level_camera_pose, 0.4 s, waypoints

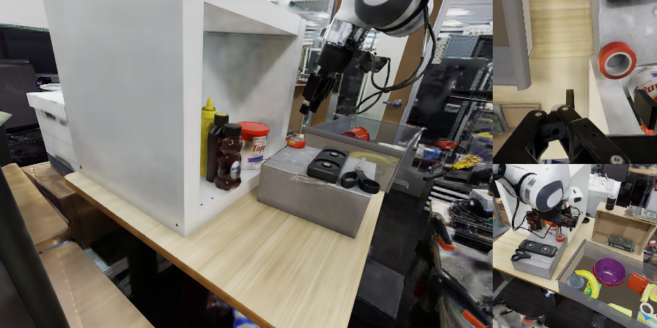R 185 114 667, -23 96 13, -59 -3 -81, 62. Camera 313, 4 40 91, 100 -10 0
R546529417477596513441497419062

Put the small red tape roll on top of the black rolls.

R544534408477596518437499422062
